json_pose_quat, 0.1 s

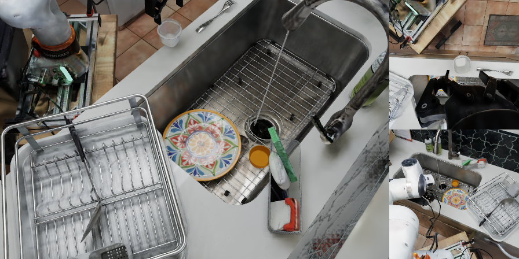R 372 -69 114, -2 0 -100, 69 72 -1, 88. Camera 392 -792 777, 4 47 -88, 100 -7 1
{"arm": {"position": [0.372, -0.069, 0.114], "rotation": [0.008, -0.374, -0.927, 0.005], "gripper": 0.088}}

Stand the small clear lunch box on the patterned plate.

{"arm": {"position": [0.369, -0.068, 0.114], "rotation": [0.003, -0.382, -0.924, -0.003]}}
